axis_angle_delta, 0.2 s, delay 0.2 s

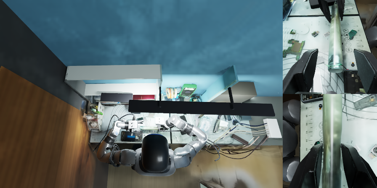R 176 -45 66, -24 58 -78, 95 -3 -32, 23. L 180 74 101, -2 -88 -47, -100 2 0, 48. Camera 54 54 1105, 35 2 -94, 2 -100 -2

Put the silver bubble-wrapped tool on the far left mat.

right position: 0.0 0.0 0.0; gripper: 0.6
left position: -0.1 -1.1 -1.8; rotation: -0.17 0.23 -0.96 0.5; gripper: 4.6
